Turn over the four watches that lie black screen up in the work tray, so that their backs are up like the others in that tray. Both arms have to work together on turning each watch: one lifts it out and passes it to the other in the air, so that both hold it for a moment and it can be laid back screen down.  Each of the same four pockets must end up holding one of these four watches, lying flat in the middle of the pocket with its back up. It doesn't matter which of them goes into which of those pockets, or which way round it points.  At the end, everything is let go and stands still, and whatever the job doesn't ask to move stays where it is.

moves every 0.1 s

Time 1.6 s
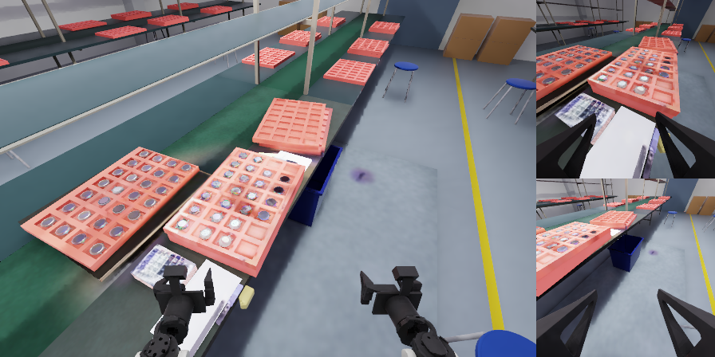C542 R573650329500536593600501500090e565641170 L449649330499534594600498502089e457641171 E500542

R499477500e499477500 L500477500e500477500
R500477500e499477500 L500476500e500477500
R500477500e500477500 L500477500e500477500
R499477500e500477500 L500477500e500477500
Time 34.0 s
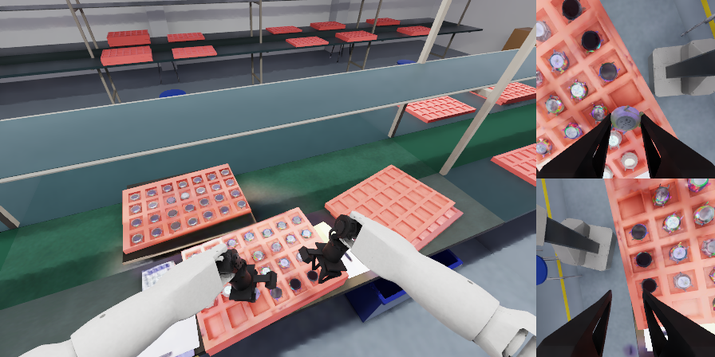C543 R543696342472594481475512596046e621631264 L492706330528596499491502400042e403634253 E500542

R532495511518482479500 L509507501501499522490
R524496507514486483500 L506509503502499518490
R518497505511489487500 L503511505502499515490
R512497504508492492500 L502512504501499509490e518506506
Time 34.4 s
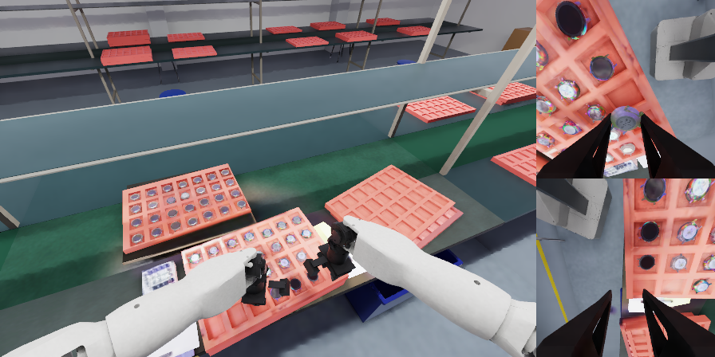C543 R553696344497600496459502591046e626626267 L493710330503600500492501400042e410634261 E500542

R509497503505495495500 L501514502500499506490e516509498
R504497502502498497500 L502513499
R501498501 L502515494
R499498501e502494504 L501510496
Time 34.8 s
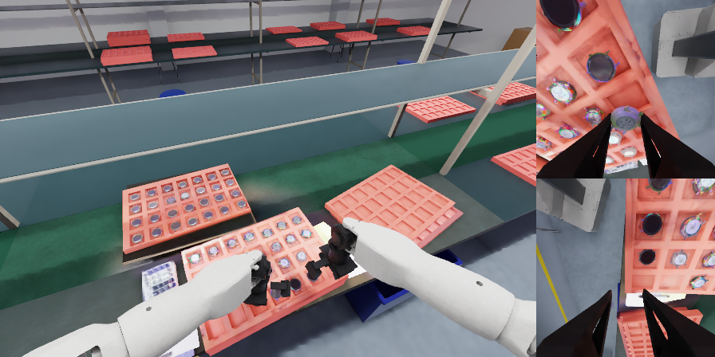C543 R554696345501600499456501590046e627625267 L493715331499600500493500400042e414636261 E500542

R499498501e503493504 L501506498
R500497502 L501502499e505505493
R501496503 L502500499e504505493
L502501496
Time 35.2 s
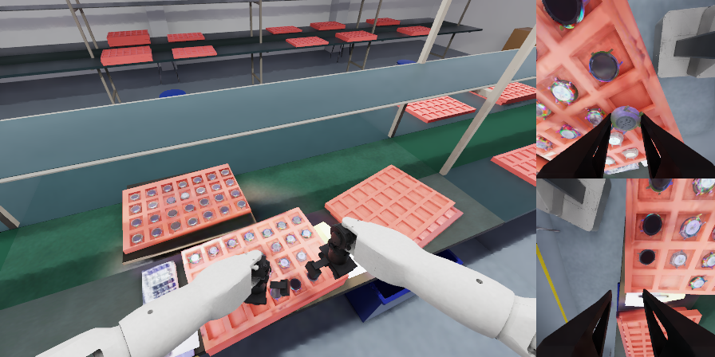C543 R554695345501600499455501590046e628624268 L493716332500600501493501400042e415638260 E500542

L502503494
L501501497
hold
hold
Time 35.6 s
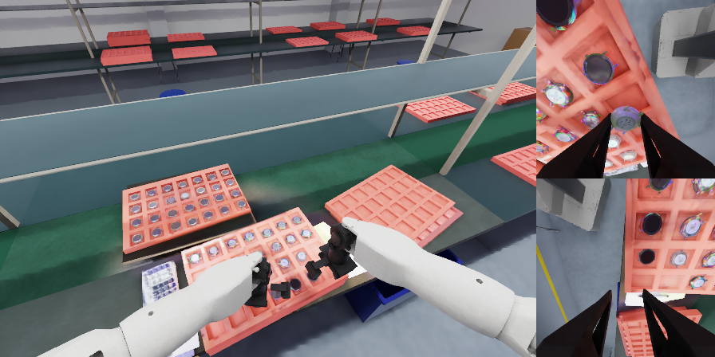C543 R554695345501600500456501590046e628624268 L493717331500600500493500400042e416638259 E500542

hold
L501500499
L501501499
L501504499
L501507498
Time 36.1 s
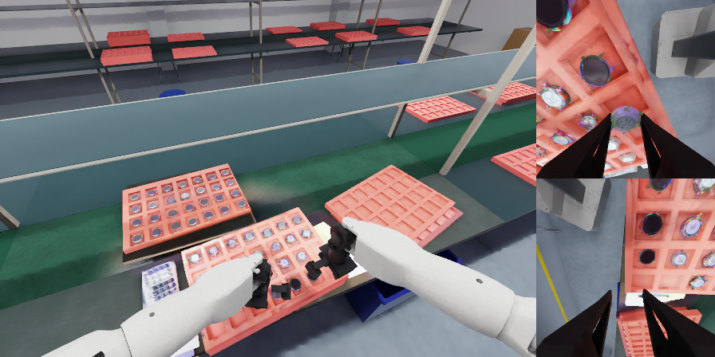C543 R554695345501600500456501590046e628624268 L494718330500600500492500400042e416639259 E500542

L501509498e508509489
L502509498e510510488
L503511496
L503511494
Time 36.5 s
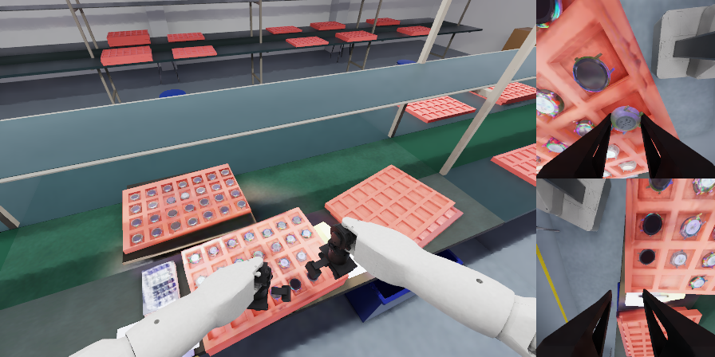C543 R554695345501600500456501590046e628624268 L494722330500600500493500400042e419642256 E500542

L500506499
L499503500
Le504503494
Le504503495
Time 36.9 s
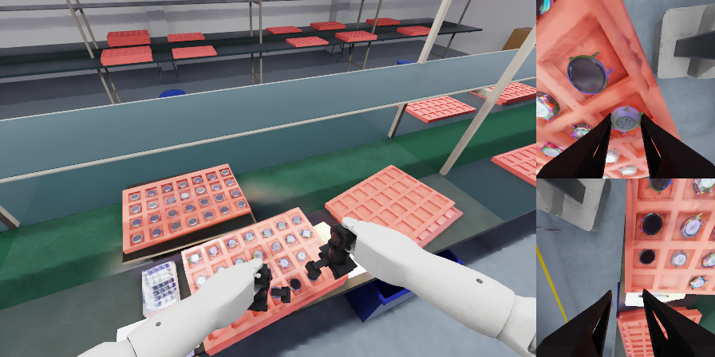C543 R554695345501600500456501590046e628624268 L494723331499600501493501400042e420643255 E500542

L502500498
L502500497
hold
L499498501
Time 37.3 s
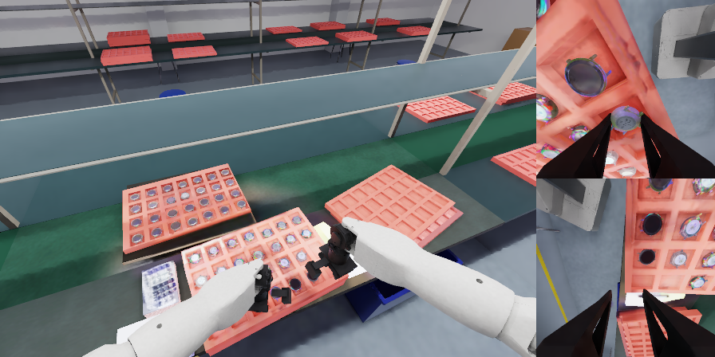C543 R554695345501600500456501590046e628624268 L494724330500600500492500400042e421643254 E500542

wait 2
L500498501
L500499501500500500514
L500499501500501500507
hold
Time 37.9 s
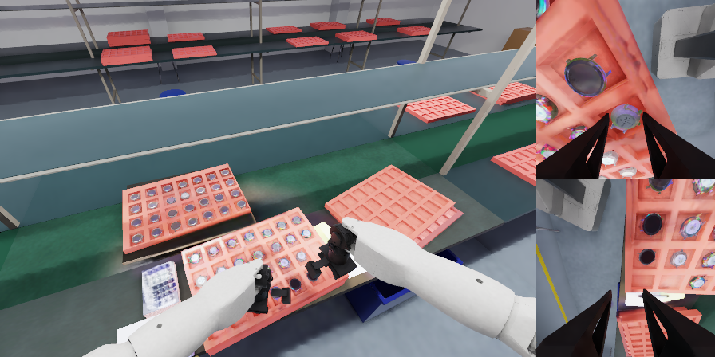C543 R554695345501600500456501590046e628624268 L494724330500600500492500400050e421643254 E500542

hold
hold
hold
L500496500
L500493499
